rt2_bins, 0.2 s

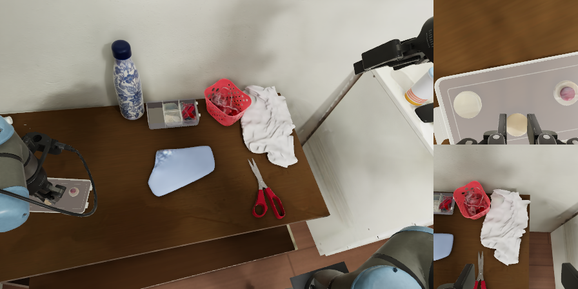R 378 -402 432, 47 1 -88, 2 -100 0, 87. L 417 295 16, 0 0 -100, -43 -90 0, 24. Camera 89 38 749, 47 -26 -84, -26 -96 15

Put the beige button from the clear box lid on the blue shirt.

0 128 128 128 128 128 128 1 127 127 130 128 127 128 255
